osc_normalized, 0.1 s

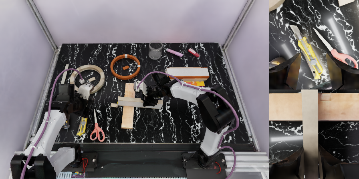R 292 -25 51, 2 72 -70, 100 -4 -1, 22. L 231 273 97, 52 -25 -82, -45 -89 -1, 53. Camera -174 7 949, 52 2 -85, 1 -100 -2

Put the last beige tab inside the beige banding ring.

[0.000, 0.000, 0.000, 0.000, 0.000, 0.000, 1.00, 0.022, -0.032, 0.002, -0.014, 0.013, -0.105, -0.03]
